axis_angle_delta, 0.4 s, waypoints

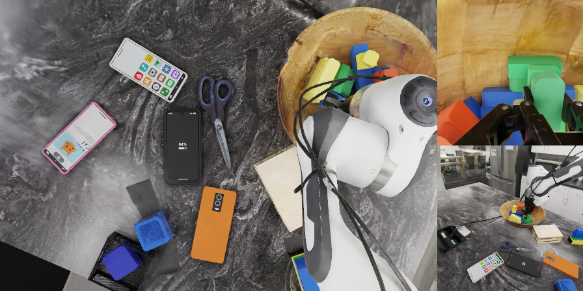R 619 -43 62, -1 2 -100, 21 98 2, 31. Camera 499 204 972, -1 -1 -100, 25 -97 0

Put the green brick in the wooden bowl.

position: 0.3 -0.6 -0.5; rotation: -0.70 -0.19 0.69 1.6; gripper: 0.0
